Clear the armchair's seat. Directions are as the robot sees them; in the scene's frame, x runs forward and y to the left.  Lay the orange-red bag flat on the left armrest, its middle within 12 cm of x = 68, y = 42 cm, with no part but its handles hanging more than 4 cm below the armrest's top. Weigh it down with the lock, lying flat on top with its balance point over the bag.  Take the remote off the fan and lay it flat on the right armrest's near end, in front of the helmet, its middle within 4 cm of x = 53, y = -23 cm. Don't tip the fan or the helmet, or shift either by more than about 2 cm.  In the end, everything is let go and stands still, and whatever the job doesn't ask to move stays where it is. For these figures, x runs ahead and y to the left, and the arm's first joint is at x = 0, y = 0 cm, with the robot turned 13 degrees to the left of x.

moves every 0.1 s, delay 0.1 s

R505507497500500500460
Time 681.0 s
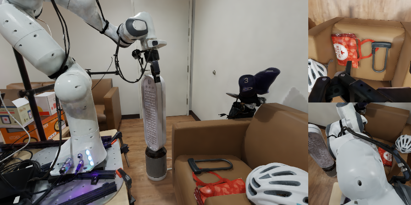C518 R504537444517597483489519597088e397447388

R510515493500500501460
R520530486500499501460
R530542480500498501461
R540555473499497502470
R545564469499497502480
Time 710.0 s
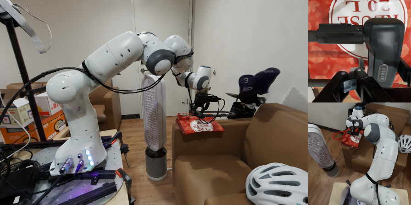C518 R575607499497598520400499491054e499497408

R514524517
R513526513
R512526510
R512522508
R512518507
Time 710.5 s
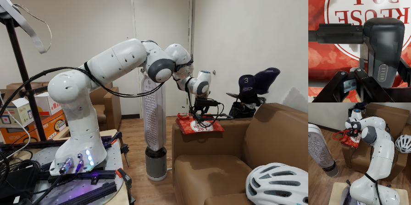C518 R575615502496598520400498492054e500505412

R512511506
R511509505
R510508504
R509508504
R509508504501499498532
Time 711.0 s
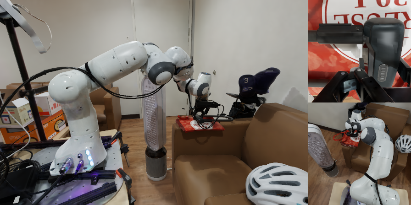C518 R576617503496598521400498492054e500507413

R509508504501499498532
R508507504501499498532
R504509502500500499524
R498513500500500501515
R495514499500500502506
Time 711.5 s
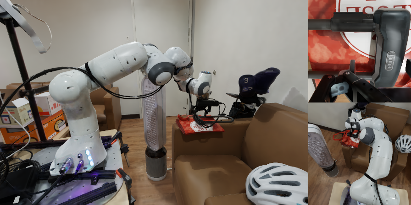C518 R580616504499598521400501492082e500508415

R495510499
R497504499
hold
R499496500
R498496500
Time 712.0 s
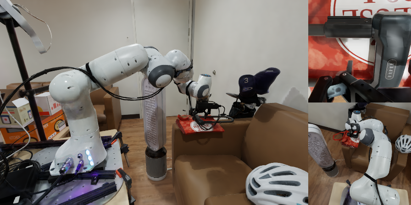C518 R579620504498598521400500492085e500511415

R498497500
R497497499
R498498499
R498498499
R498498499
R498498499
R498498499
R498498499
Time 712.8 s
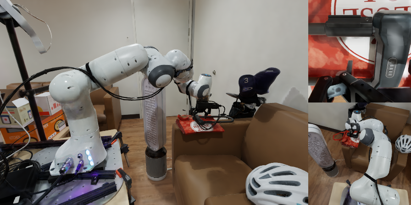C518 R579619504498598522400500492085e500510415

R497499498
R497500498
R497500498
R498500498
R499500498
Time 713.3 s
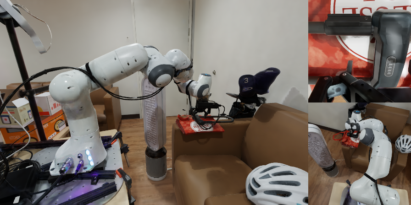C518 R579619504498598521400500492085e500510415

R500500498
R500500498
hold
hold
hold
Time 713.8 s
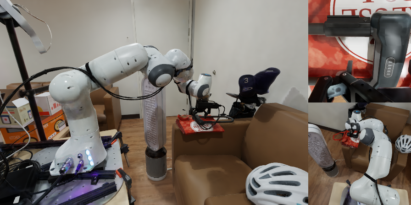C518 R579619504498598521400500492085e500509415

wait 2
R500491498
R500481496
R499462493
R498446489
R485435489499503499467
R472430490499506498467
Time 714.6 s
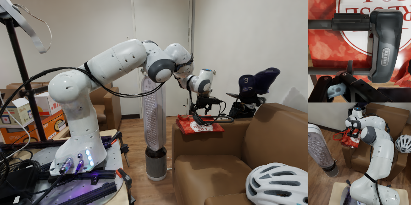C518 R579608503498598522400500492084e499503412

R455430493498509497470
R444430495497511496480
R440431495498513495489
R439431495498514494500
R440431493498514493500
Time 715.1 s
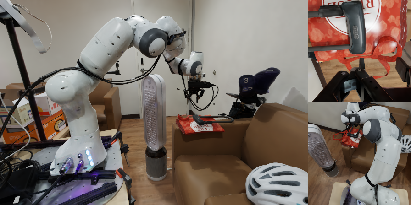C518 R564582504502598521400501502052e489478406

R442430493499515493500
R443429494499515493500
R445428495499515492500
R446428498499516491500
R445428502499517491500
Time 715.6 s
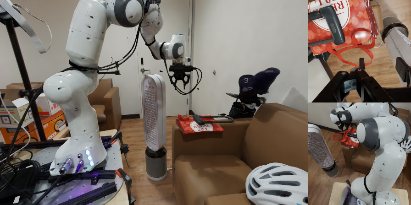C518 R541557504509598518402505518052e466456404

R444432511498517491500
R443435519498518490500
R444444534498517491500
R445451547499516492500
R450462561500514493500
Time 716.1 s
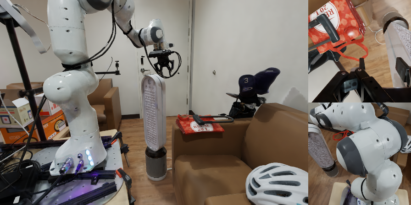C518 R518535510520597511409514538052e441446407

R457469572501513493500
R464479583503513495500
R467488592504513498500
R471496596505513500500e562545563
R475502597504513501500e550554577
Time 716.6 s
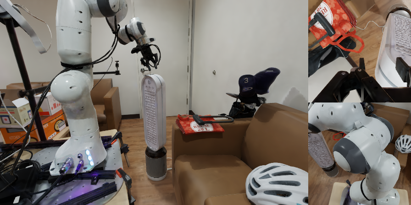C518 R496526532533594504418526551052e444449414

R480505589503514500500
R483506581502514499500
R488510568502511500500
R493514557503508500500
R501516541503505501500
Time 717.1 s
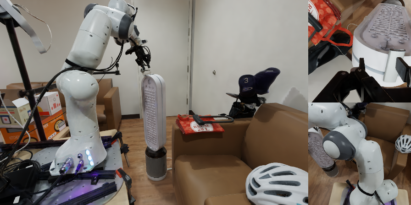C518 R484527556535594501426528561052e452462436

R508516529502504501500
R511511520502504500500
R511505516502503499500
R508502514502503499500
R507500513502502498500
